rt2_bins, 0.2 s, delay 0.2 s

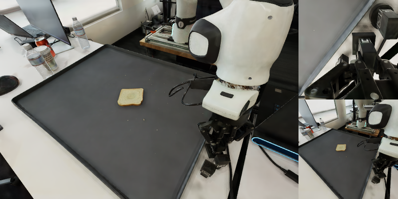R 630 408 67, 16 12 -98, -60 80 0, 20. Camera 878 372 463, -54 -43 -73, -57 82 -6

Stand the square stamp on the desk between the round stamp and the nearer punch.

0 128 128 125 128 128 128 254
